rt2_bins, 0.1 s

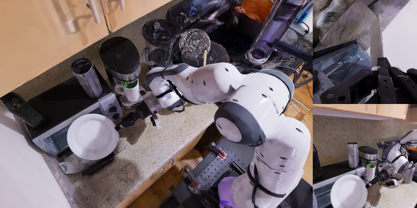R 559 206 144, 21 94 -26, -56 34 76, 2. Camera 202 303 1006, 33 -32 -89, -70 -72 0

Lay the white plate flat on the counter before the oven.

0 121 129 132 129 141 130 249
